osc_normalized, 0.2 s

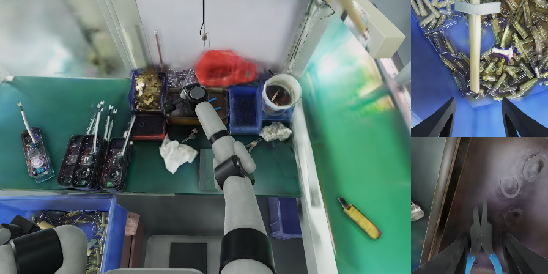R 626 -32 286, 13 3 -99, 92 37 13, 34. L 134 466 277, 0 1 -100, -91 42 0, 47. Camera 79 -97 1108, 46 1 -89, 1 -100 0

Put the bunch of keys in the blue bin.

[-0.030, 0.017, 0.189, -0.002, 0.006, 0.012, 0.20, 0.000, 0.000, 0.000, 0.000, 0.000, 0.000, -0.07]
